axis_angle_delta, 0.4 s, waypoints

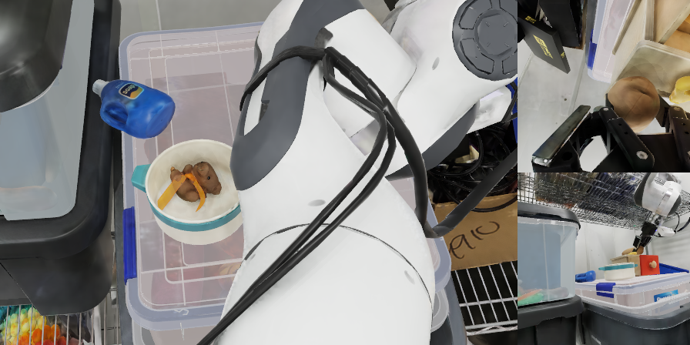R 797 -181 396, 70 8 -71, -26 95 -15, 49. Camera 146 -5 1009, 61 -4 -79, -6 -100 0

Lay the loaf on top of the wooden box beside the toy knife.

position: 0.8 0.4 -0.1; rotation: 0.59 0.46 0.67 0.5; gripper: 0.9
